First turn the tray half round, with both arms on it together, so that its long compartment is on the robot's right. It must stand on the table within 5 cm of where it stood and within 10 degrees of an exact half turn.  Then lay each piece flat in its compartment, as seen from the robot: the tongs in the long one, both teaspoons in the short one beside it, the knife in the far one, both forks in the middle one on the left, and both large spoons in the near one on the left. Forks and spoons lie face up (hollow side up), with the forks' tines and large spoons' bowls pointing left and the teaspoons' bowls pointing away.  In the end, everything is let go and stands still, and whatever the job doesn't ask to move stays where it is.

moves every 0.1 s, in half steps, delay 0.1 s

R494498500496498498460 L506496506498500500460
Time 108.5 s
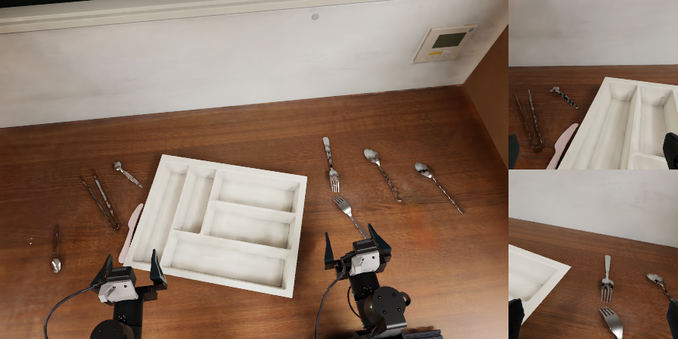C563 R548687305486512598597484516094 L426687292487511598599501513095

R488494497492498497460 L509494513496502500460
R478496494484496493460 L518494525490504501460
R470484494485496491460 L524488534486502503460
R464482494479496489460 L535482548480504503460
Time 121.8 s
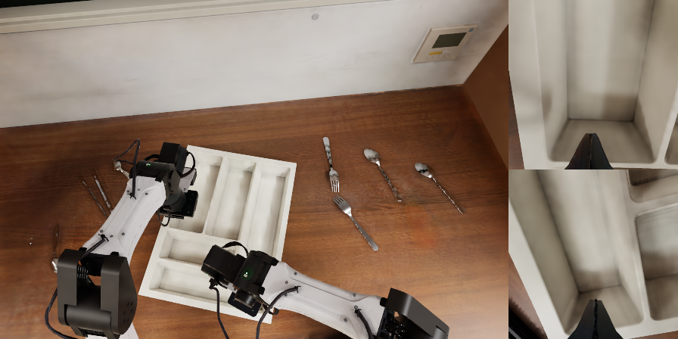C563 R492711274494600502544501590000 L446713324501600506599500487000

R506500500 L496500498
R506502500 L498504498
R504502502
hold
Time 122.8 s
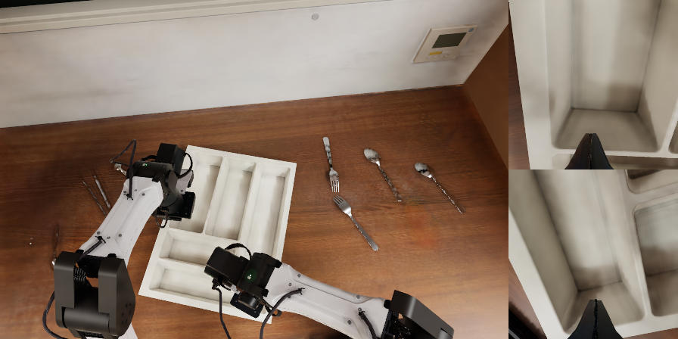C563 R493712274494600502546501589000 L444713322500600500599500489000

R510572497489498479500 L502574498462502505500
R510566495489498479500 L504564502462502503500
R506546500493500485500 L503544510476502502500
R502534504497500490500 L503532516490502501500
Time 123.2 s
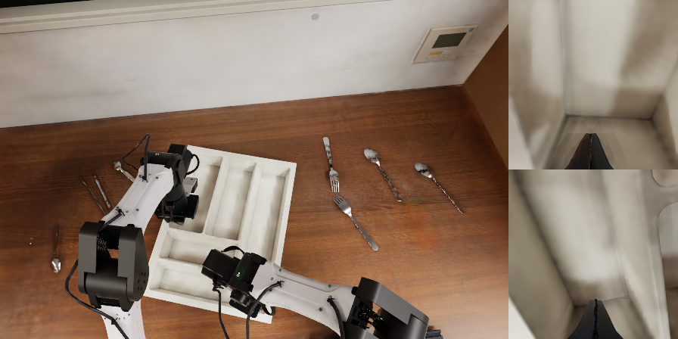C563 R494722273502600498546501589000 L444723320497598479599500489000

R505520510498504494500 L496518504496500500500
R513514515498506496500 L490514497496498500500
R521512519498510496500 L483514487496494500500
R527512522498512496500 L480514477494494500500
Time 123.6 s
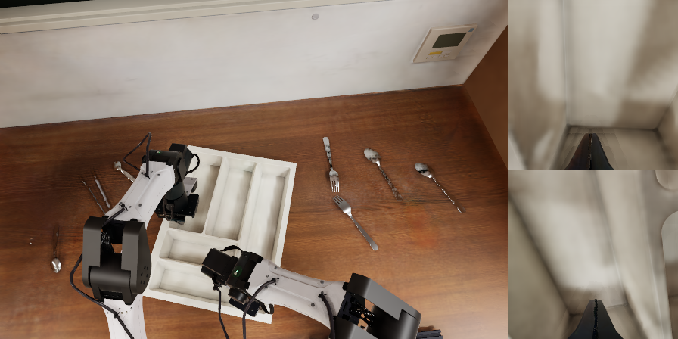C563 R494724275503600498547500588000 L443725320497597478599500490000

R531504520498512498500 L482502473494494500500
R533494520500514502500 L487484479
R534492524506516506500 L492482473
R536492529509518513500 L494488466
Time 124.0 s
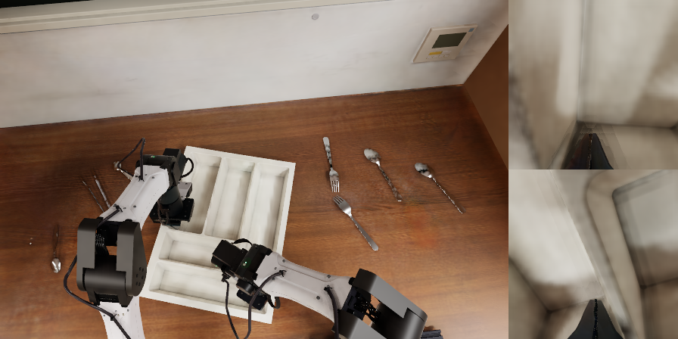C563 R499724277503600497553501585000 L440725317498597476600500493000

R545498539511526513500 L501494454496500500500
R555500548513530515500 L506498446494502502500
R558500556515534513500 L512500445494506502500
R560500560515536513500 L518502445496508502500
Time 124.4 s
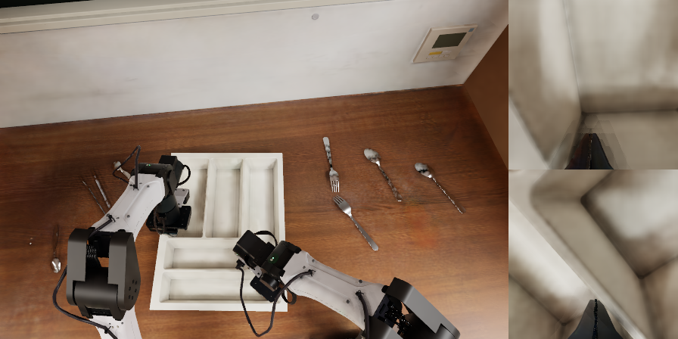C563 R505723284493600505564501577000 L439724310498597476600500493000

R554502564515536511500 L526502448498512500500
R552506566515536511500 L532502448500514500500
R547510567515534509500 L533502450500516500500
R549510570514532507500 L535502450502518500500
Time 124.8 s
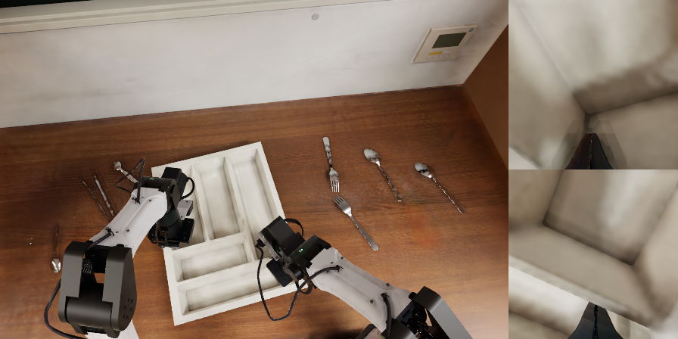C563 R513724294486598516578501562000 L442724303497597478599500489000

R545506573512530505500 L539502453502518500500
R541504579512528505500 L541502457504520500500
R529508580508524503500 L543502463506520498500
R518508585506520502500 L544504467506522498500
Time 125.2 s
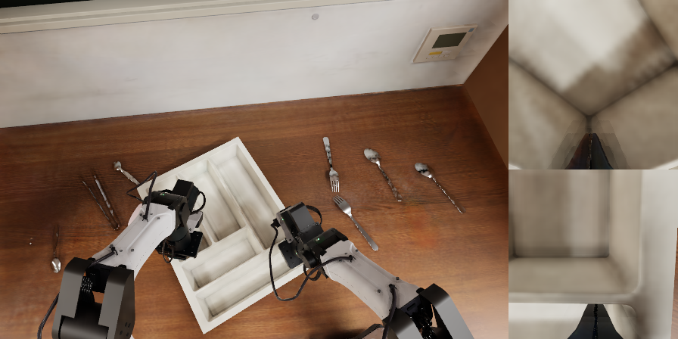C563 R520724306485595527588501548000 L448724296495598482598501480000

R506500591508516503500 L547504465508522497500
R497492598512512503500 L551506463508524495500
R489490595510510503500 L553504462510526495500
R485492595508508503500 L552506466511526493500
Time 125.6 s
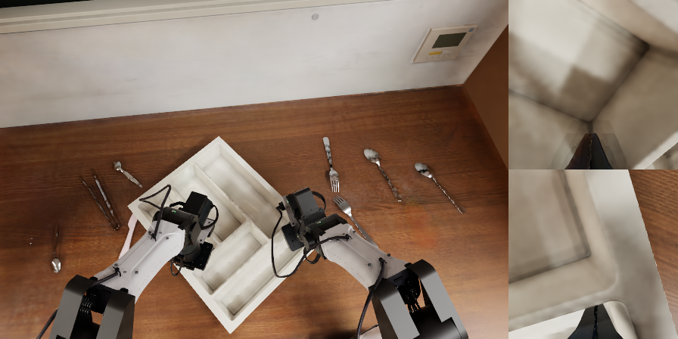C563 R522726317486594530592500540000 L454724293495600492595502469000

R479494601506506502500 L552508474511524493500
R473494604504504502500 L549510481509522493500
R481496577 L535508484502516494500
R479498569 L533508490502514494500
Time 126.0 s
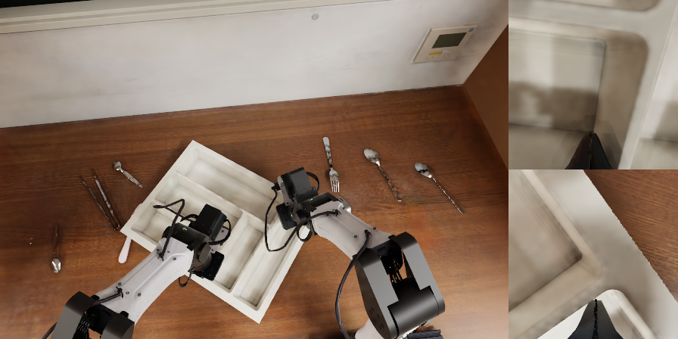C563 R519725331487593533593500538000 L461724291498600502591503459000

R478500565 L534506496505514492500
R475502568 L536506496505514492500
R478502559 L534504494504514494500
R480504551 L532504494502512494500
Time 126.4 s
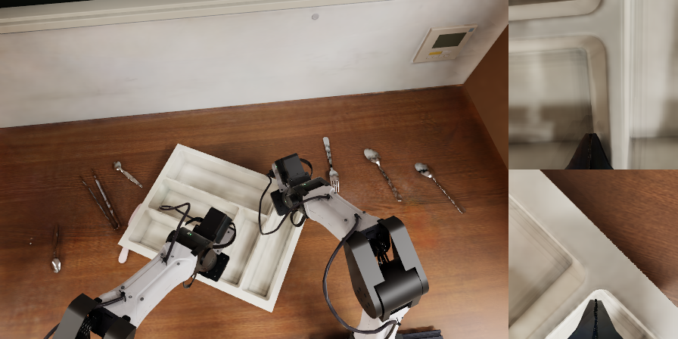C563 R516725339487593533593500537000 L465725292501600507590503456000

R481504545 L531504492502512494500
R481504539498498502500 L527504492500512494500
R486506527 L523504490498510496500
R484502525 L521506489498510496500
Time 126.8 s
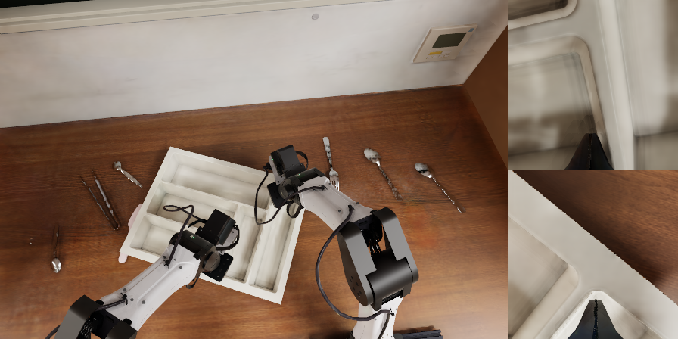C563 R514725344488593534593499537000 L467724293502599511589503454000

R484500525 L523506490498510496500
R482500527 L523506490498510496500
R480498527 L523506488498510496500
R480498525 L523506488496510496500
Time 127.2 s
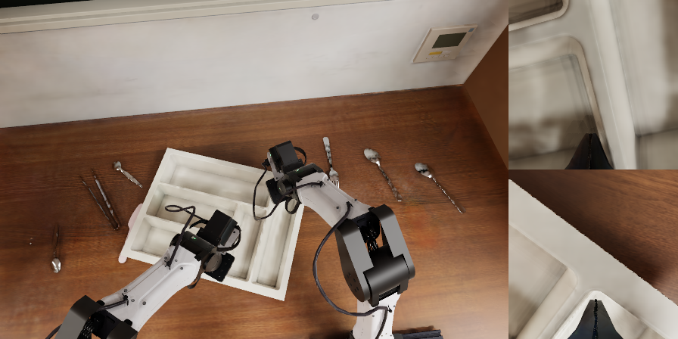C563 R513724347488594533593498537000 L468725294503599512588503453000

R485502521 L521506487496510496500
R489504517 L519504487496510496500
R489506513 L517504487496508496500
R489506513 L517504487496508498500
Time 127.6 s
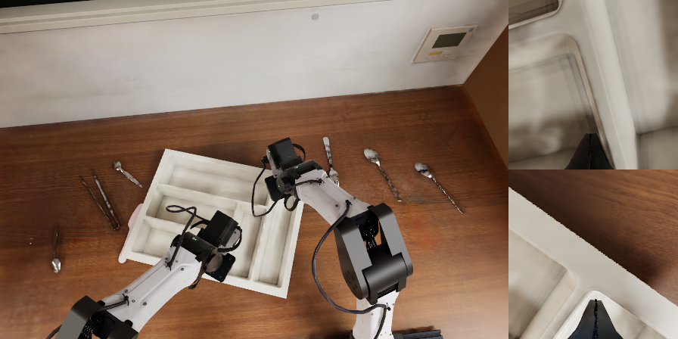C563 R513723348488593534593498537000 L469725294503599513588503452000

R489506513 L517504487496508498500
R489508513 L515504489496508498500
R491508507 L511504491496506498500
R494506502 L506504494496504498500
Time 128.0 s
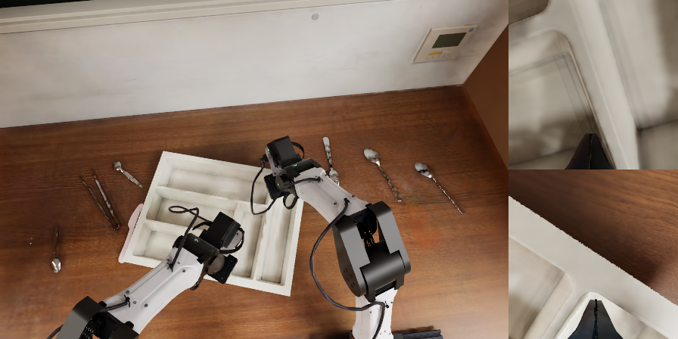C563 R512724349488593534593498537000 L470725293504599512587502451000

R494504500 L504504494
R494502500 L502504496
R496502498 L502504496
L500504498
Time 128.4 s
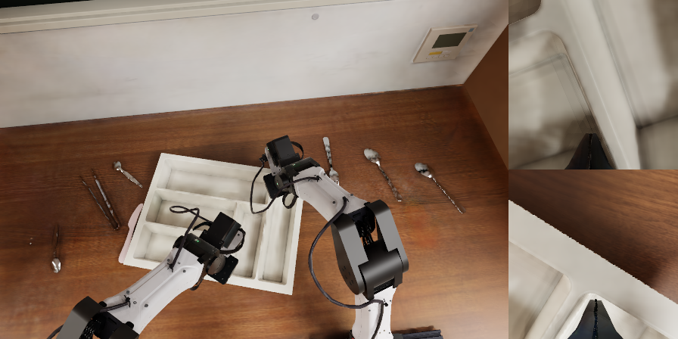C563 R512724350488593533593499537000 L471725293506599512586501449000

L498504498
L498504500
L498504500
L498504500
L498504500
hold
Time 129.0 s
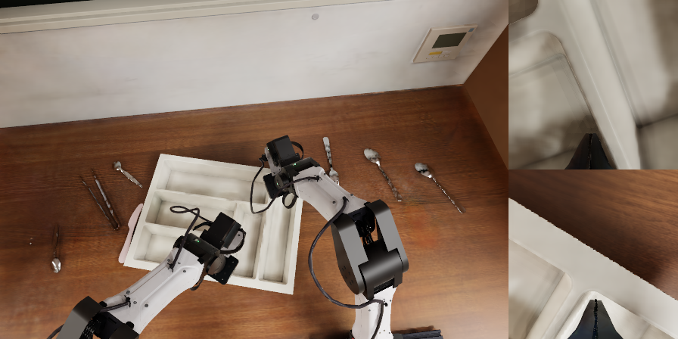C563 R511724350487593533593500537000 L471725292506599511586501449000

hold
hold
hold
hold
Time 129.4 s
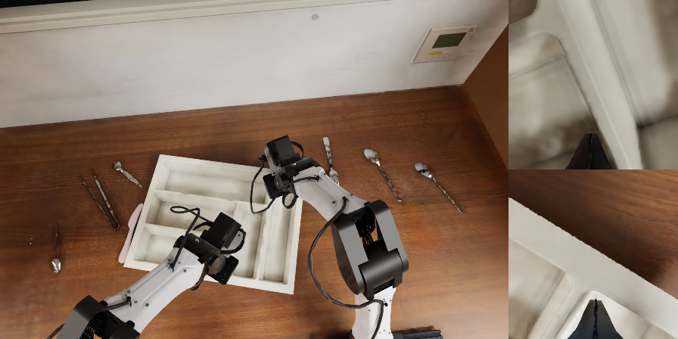C563 R511724350486594533593501538000 L471725292506599511586500449000

R513498491 L485498511500494502500
R521496481 L470496522500486502500
R517478483 L476476526500488500500
R512450495 L486452529502490500500
R510410503506500498500 L498420530506494498500
R507382511512500501500 L502400532512496497500
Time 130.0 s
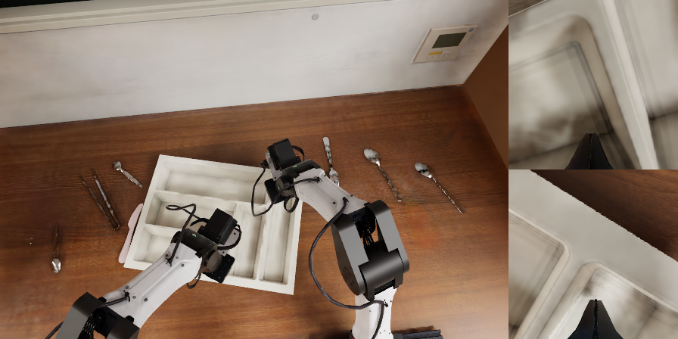C563 R513726345488596526593501538000 L469724292504600505588499452000

R503370520516502503500 L500388534514492495500
R503378520514504503500 L498378536517490493500
R507394521508508501500 L483384541515486491500
R513404517506510500500 L465394542515484491500
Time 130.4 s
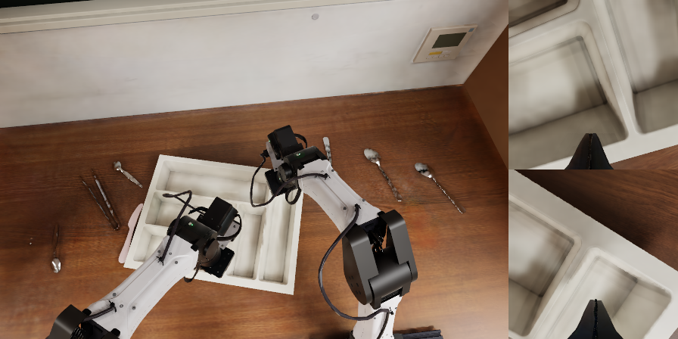C563 R513711345488596526593501538000 L469711292503600503588499452000

R526414526506512500500 L441418542513482493500
R542428531504514498500 L427436541513486493500
R556450538502516498537 L417452540510486495530
R559472540498514498537 L415460540510490495530
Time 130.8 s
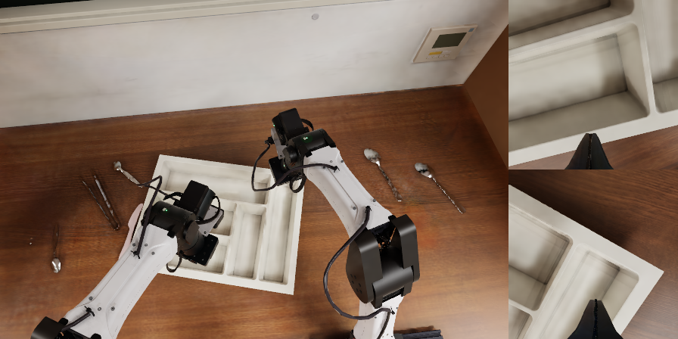C563 R516700348490596526594502533008 L459704296505600501592496461006

R562498534492512495521 L417462540510490495518
R560508532490512495500 L415468538508492495500
R558508532492510495500 L415474536506492496500
R556504534494508496500 L413484536504492498500
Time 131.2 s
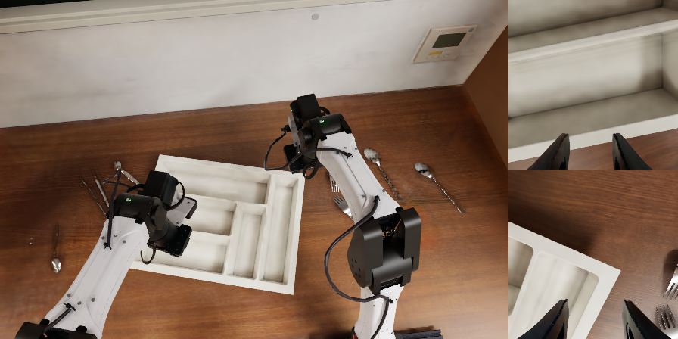C563 R526699353493597521597502524036 L446702300508600501595492469029

R558504534494508496500 L413490534502490498500
R558506532494508496500 L411490534502490498500
R560510532494508496500 L411490534502490498500
R560512530492508495500 L411490534504492500500
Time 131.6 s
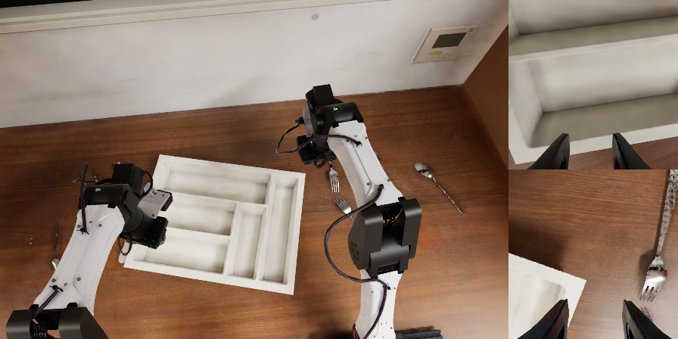C563 R535700358495598518598502518036 L432704304511599498596489476029

R558516530492506495500 L412494532504492500500
R556518532494506496500 L410496530502492500500
R539512521496504496500 L436490524504494502500
R537512519496502496500 L440492522504496502500
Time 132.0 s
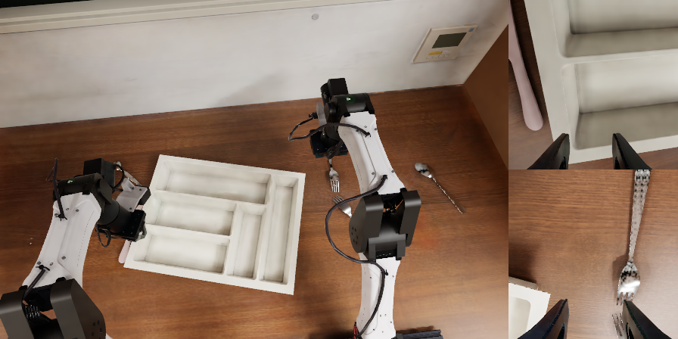C563 R543703363497599513599502512036 L420707307513599496597486482029

R533510516496502496500 L442490522506496502500
R537512519 L438494524506494502500
R531512512 L451492517504494502500
R526512508496502496500 L461492515504496504500
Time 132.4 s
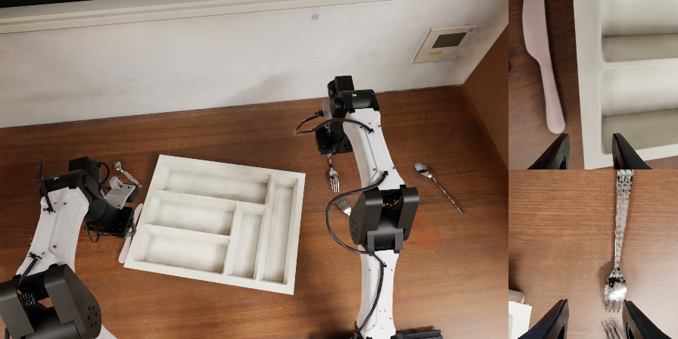C563 R547705365497599511599501510036 L413709309514599495598485484029

R520512505 L463492515506496504500
R520514507 L463494515506496504500
R522514506 L463496515506494504500
R522514504498502496500 L465494516506496504500
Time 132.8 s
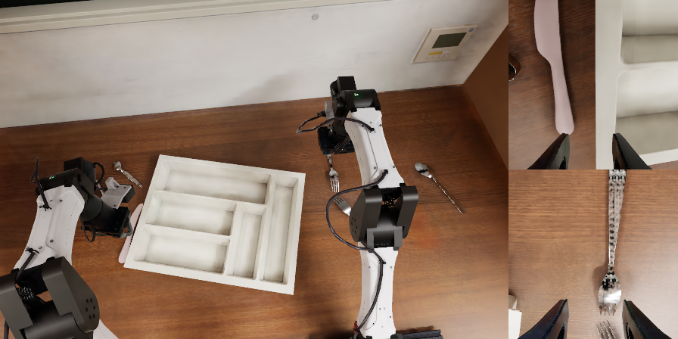C563 R549707366498600509600501509036 L410711310515599494598484485029

R520514505 L465492516506496504500
R520514505498500496500 L465492518508494505500
R520514507 L465492518508494505500
R518510507 L471488518508496507500
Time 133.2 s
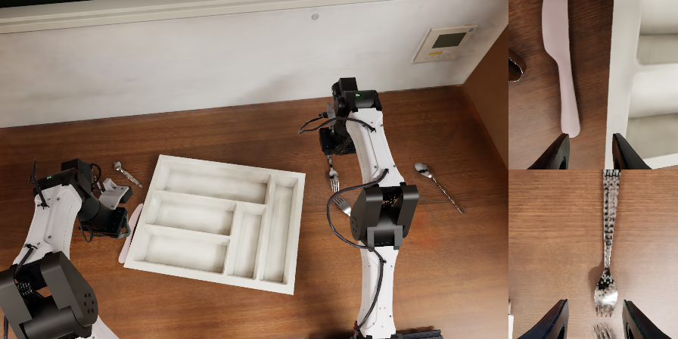C563 R550709366498600508600501508036 L408712310516598492598483487029

R516504505 L473486518508496507500
R512500505 L475482518510496507500
R512500505 L477482518510496507500
R512500505 L477482516510496507500
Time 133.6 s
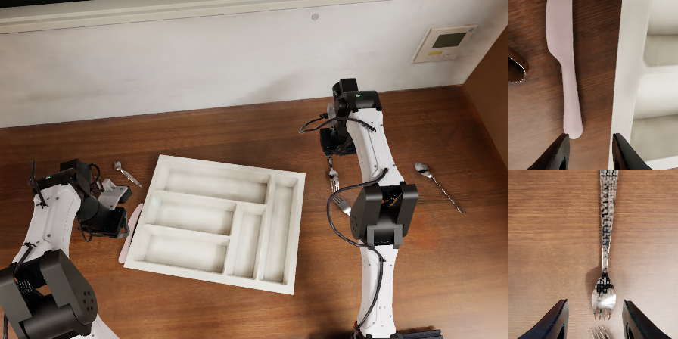C563 R551710366498600508600501508036 L408713310516598492598483487029

R512500503 L477482516510496507500
R510502501 L479484513508498507500
R506500500 L485488507504498504500
L492492503
